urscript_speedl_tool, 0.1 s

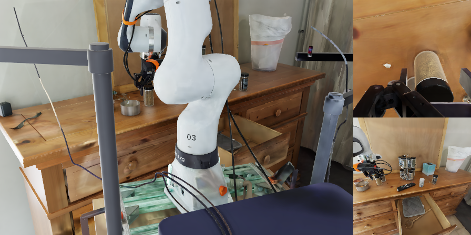R -120 443 1356, -7 99 14, -88 1 -47, 70. Camera 506, 0 38 92, 100 0 0

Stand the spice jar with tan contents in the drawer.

speedl(in_tool([0.002, 0.003, -0.005, 0.00, 0.00, 0.00]), a=5)
rq_move(63)
